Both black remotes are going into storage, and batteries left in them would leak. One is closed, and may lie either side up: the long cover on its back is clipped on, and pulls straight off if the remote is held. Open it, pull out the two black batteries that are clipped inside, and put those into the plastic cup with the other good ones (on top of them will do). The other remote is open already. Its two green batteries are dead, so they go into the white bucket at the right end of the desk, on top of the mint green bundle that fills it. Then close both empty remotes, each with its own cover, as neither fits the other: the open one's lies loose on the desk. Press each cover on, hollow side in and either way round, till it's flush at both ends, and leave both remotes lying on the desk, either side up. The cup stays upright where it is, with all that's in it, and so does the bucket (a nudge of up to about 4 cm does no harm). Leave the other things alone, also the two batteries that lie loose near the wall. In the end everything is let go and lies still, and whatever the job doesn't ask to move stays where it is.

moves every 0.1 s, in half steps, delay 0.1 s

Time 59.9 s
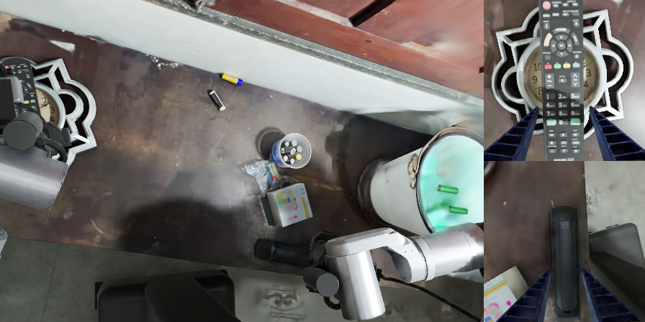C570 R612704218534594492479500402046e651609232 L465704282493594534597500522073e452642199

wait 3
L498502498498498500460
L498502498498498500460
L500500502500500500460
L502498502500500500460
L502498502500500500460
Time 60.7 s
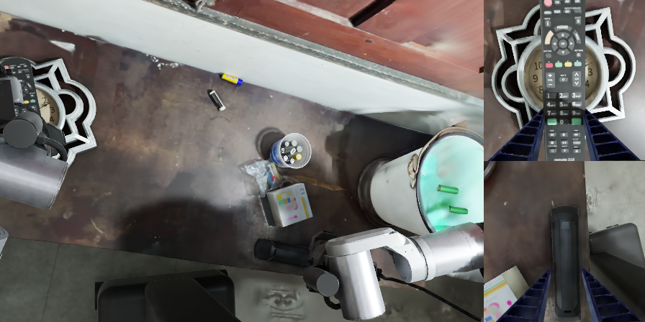C570 R612704218534594492479500402046e651609232 L465704282492594533597500523050e452642199

L500500500500500500460
hold
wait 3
R491484509499494506522 L500478500
R480466520497488512522 L500456500
R465472537498482520513 L501444506501500492490
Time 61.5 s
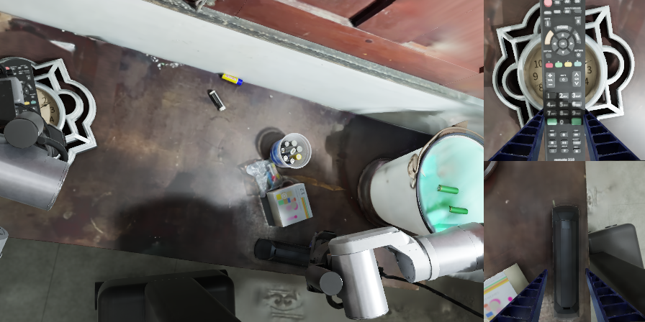C570 R610701219530595492483497401067e653606231 L465701281492594532597500523050e451641200

R456486546496476526500 L504450504501498484490
R454490550498476526500 L508460501500498474490
R452488552500478526500 L518466498499500466490
R450488550502478528500 L521474492497498466490e481486490
R452486550504478528500 L527478490497498466490e483488489
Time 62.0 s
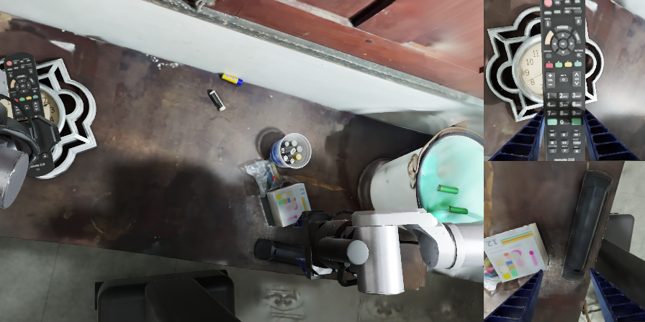C570 R598697231508600495508494400068e656599230 L470691281516594531595476523050e449639199

R452484546504476528500 L533482487497498466490
R452484548506476528500e513498487 L537484485497498464490
R452482546508478527500e513502485 L545484482497498464490
R451480542508480527500 L545486482495498464490
R451478540508480527500 L548486480495500464490
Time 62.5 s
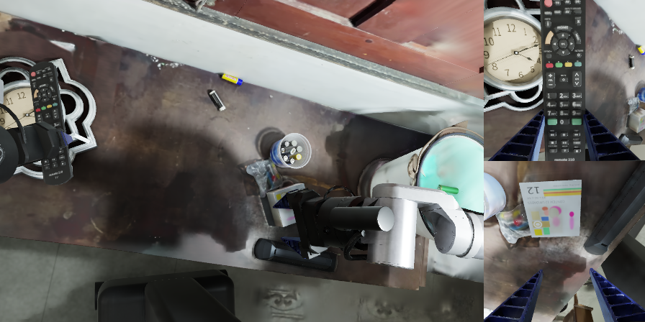C570 R585692242483599499531505405068e659597227 L481687276545585528582449524050e448640196

R451476540510480529500 L550486480497498464490e505510484
R453476538512482529500 L552484480497498464490e504512480
R455474538514482527500 L552486478495498466490
R455474534514482527500 L554484479495498464490
R455472532516484529500 L554482477497498464490
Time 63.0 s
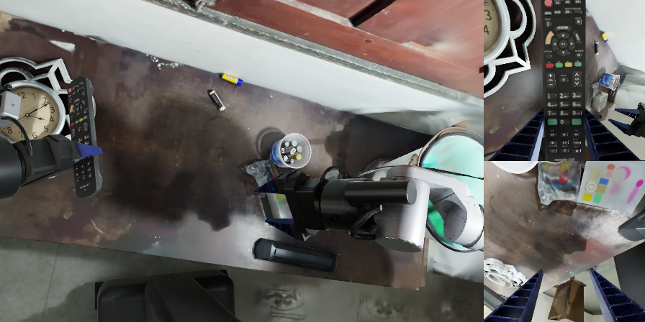C570 R572685251458590504545525414068e660596225 L495683271569567526562426527050e451644192

R456472530516484529500 L552482478497498464490
R456470528516484529500 L554482477495498464490
R456470528518486529500 L552480478495498464490
R456470524518486527500 L552480478495498464490
R456472522518486527500 L550478478495498464490
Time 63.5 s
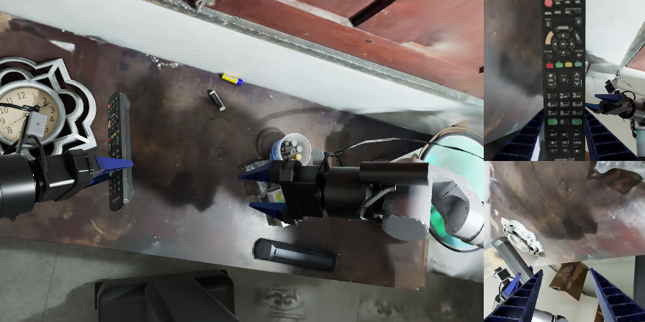C570 R560677257435575509548551428068e661601223 L509678265587543525535411531050e458650187

R456470522518486529500e501548486 L550478478497498464490
R459472517516488529500e498558482 L546478478497496464490e526518476
R459474515516488529500 L544476478495496462490e528516476
R459478513518488529500 L542478478493498464490
R461480511518486529500 L543478480495498464490
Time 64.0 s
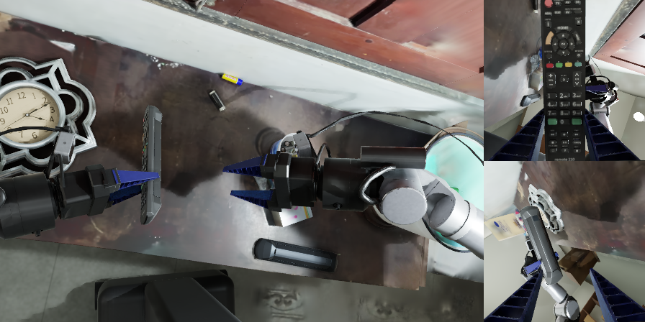C570 R550670261418556511542572444068e660611220 L520673260595517526507406534050e466655182

R463486509516486527500 L535480483495498464490
R467492509512488523500 L527484486495498468490
R478496506507492517500 L517488491496498478490
R482502505503496510500 L511492493497500484490e496498494
R482508505502496504500 L506494496499500486490e488496499
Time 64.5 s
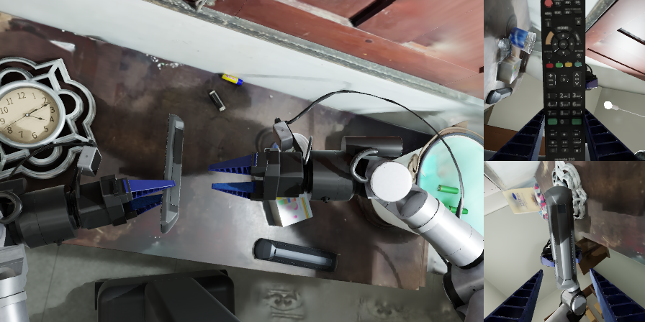C570 R541667262407537506531585459068e654626218 L528668257596491528481409537050e474658180

R484506501502496504500 L504500496497500490490
R488506501 L504498498497500490490
R488506501500498502500 L504494498499500490490
R488506501 L504494498499500492490
R488506501500498502500 L504494498499500492490e490496501
